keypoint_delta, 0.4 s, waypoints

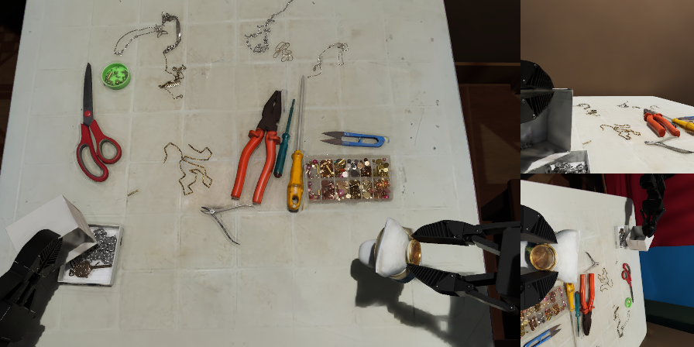R 155 685 102, -84 50 22, 25 -1 97, 33. L -352 754 138, 43 11 90, -1 99 -12, 2. Camera 877, -6 95 29, 100 6 0

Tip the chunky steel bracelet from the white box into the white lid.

R500501500509499531492499468 L494499499482488509483497506
